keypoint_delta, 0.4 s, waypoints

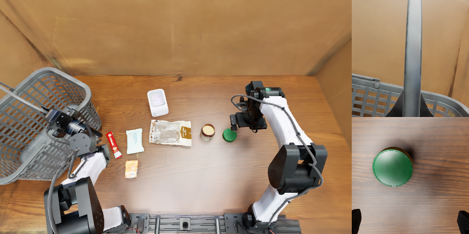R 291 737 337, 0 100 -1, 100 0 2, 92. L -431 513 299, -84 -37 40, 49 -20 85, 5. Camera 858, -1 88 47, 100 1 0

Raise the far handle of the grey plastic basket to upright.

R500500500504500500495500500 L500510502498505503503502511
